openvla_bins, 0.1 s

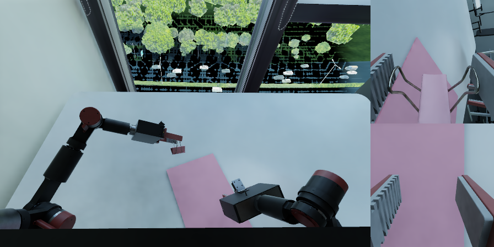R 153 237 582, -20 26 94, 93 -25 27, 38. L -35 62 678, 92 23 33, 38 -26 -89, 53. Base. Head 0 52. Camera 684, 1 -61 -79

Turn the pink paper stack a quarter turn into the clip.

140 138 125 124 131 124 124 128 128 128 128 128 128 184 128 128 128 128 128
